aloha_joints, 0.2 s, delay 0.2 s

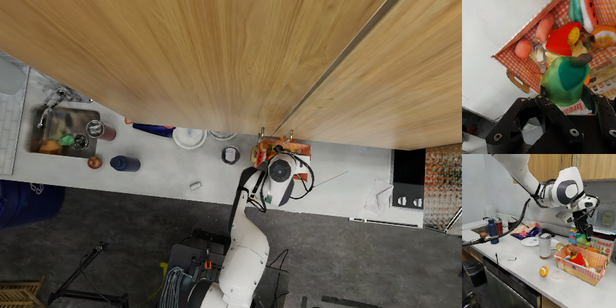R joints 14 30 -24 -100 0 146 28, 729 -120 211, 26 -23 -94, 56 83 -4, 56. Camera 584 93 1357, 8 3 -100, 25 -97 -1
[0.247, 0.531, -0.419, -1.741, 0.002, 2.540, 0.496, 0.63]

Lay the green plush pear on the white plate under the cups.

[0.419, 0.149, -0.424, -2.191, -0.103, 2.682, 0.607, 0.18]
